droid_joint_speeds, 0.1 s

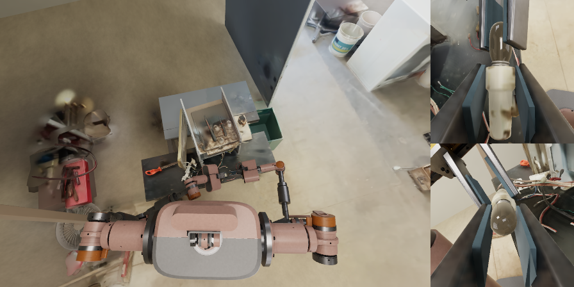R joints 107 -83 -92 -62 84 98 -78, 333 -107 118, -15 97 -20, 91 5 -41, 16. L joints -87 -96 156 -109 5 69 18, 326 -66 120, 30 -61 -73, -95 -21 -21, 21. Camera 18 -32 1353, 38 2 -92, 1 -100 -1

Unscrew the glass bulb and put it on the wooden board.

[0.01, 0.05, 0.00, -0.01, 0.05, 0.01, -0.43, 0.87, 0.00, 0.00, 0.00, 0.00, 0.00, 0.00, 0.00, 0.89]
